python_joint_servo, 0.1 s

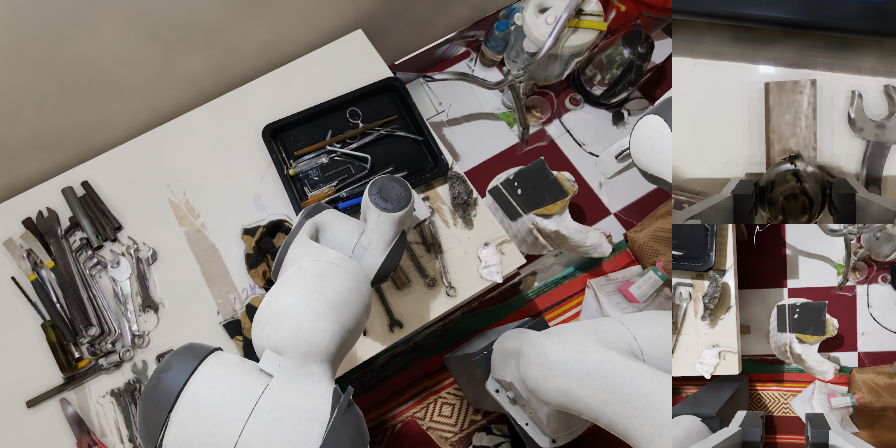R joints -22 -40 -27 -158 -20 119 15, 219 -573 297, -1 1 -100, -6 -100 0, 23. L joints -50 41 -5 -108 2 149 -12, 353 -195 29, -3 -2 -100, 1 -100 2, 38. Camera 170 18 1015, 26 -15 -95, -50 -87 0
right.servo_j([-0.381, -0.690, -0.467, -2.757, -0.342, 2.082, 0.268])
right.gripper.move(0.023)
left.servo_j([-0.881, 0.717, -0.084, -1.891, 0.044, 2.603, -0.203])
left.gripper.move(0.038)

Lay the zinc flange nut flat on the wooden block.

left.servo_j([-0.911, 0.716, -0.055, -1.883, 0.074, 2.592, -0.245])
left.gripper.move(0.035)
